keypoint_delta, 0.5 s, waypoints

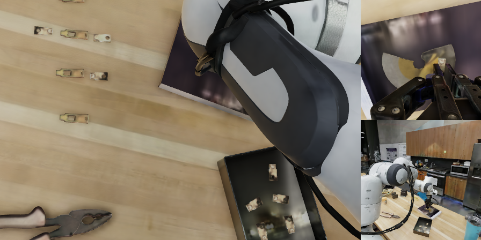R 246 660 320, -2 100 1, -89 -2 45, 11. Camera 695, 25 92 29, 96 -26 0

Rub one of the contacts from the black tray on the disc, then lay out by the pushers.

R512505510496499504515501493
